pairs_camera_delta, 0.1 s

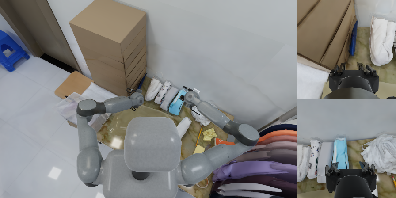R 296 19 1372, 8 6 99, 86 50 -10, 77. L -105 -29 1483, -9 -15 98, 95 29 13, 41. Camera 1359, 2 -50 -87

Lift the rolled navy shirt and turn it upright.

R: position x=+0 y=+0 z=+0 rotation rx=+0.1 ry=+0.0 rz=+0.0 grip=-1 | L: position x=+2 y=-16 z=+29 rotation rx=-1.4 ry=+0.9 rz=-3.8 grip=-1
